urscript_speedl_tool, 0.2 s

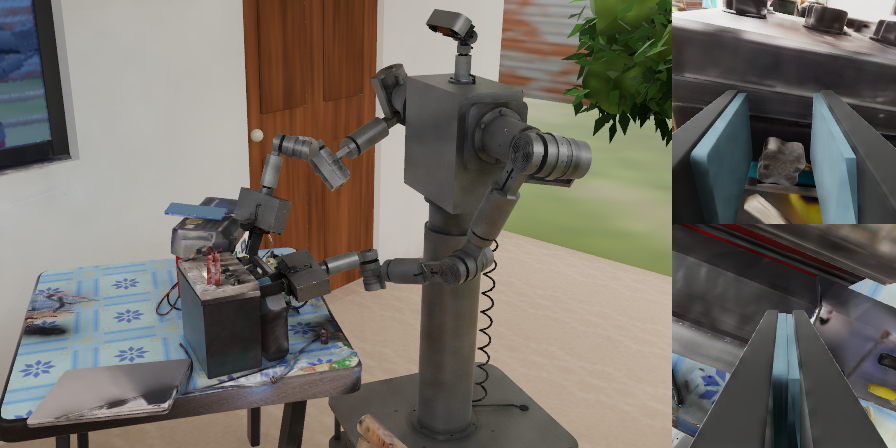R -215 732 1810, -25 94 -25, -70 0 71, 0. L -179 758 1639, -91 14 -38, -40 -12 91, 24. Camera 956, 0 34 94, 100 0 0

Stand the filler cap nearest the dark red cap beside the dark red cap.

speedl(in_tool([0.000, 0.000, 0.000, 0.00, 0.00, 0.00]), a=5) # right
rq_move(255) # right
speedl(in_tool([0.000, 0.003, 0.006, 0.02, -0.12, 0.05]), a=5) # left
rq_move(183) # left
